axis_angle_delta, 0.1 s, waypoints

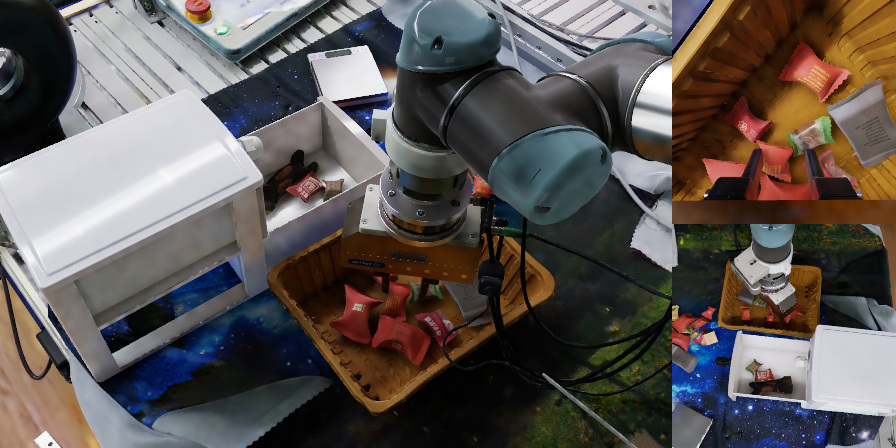R 398 57 32, 0 -1 -100, -78 -62 1, 36. Camera 123 411 724, 46 -40 -79, -65 -76 1

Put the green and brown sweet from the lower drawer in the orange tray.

position: 0.1 0.0 0.5; rotation: -0.05 -0.42 0.91 0.3; gripper: 3.6
